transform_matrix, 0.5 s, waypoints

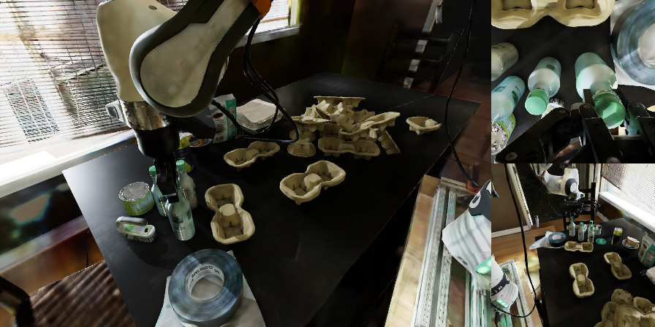R 561 297 192, -1 2 -100, -78 63 2, 25. Camera 199 506 540, 50 -64 -58, -80 -59 -4
matrix: -0.631 -0.776 -0.009 0.561 -0.776 0.630 0.024 0.297 -0.013 0.022 -1.000 0.192; gripper: 0.025

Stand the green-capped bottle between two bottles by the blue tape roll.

matrix: -0.619 -0.786 -0.002 0.576 -0.786 0.619 -0.003 0.295 0.004 -0.001 -1.000 0.151; gripper: 0.000
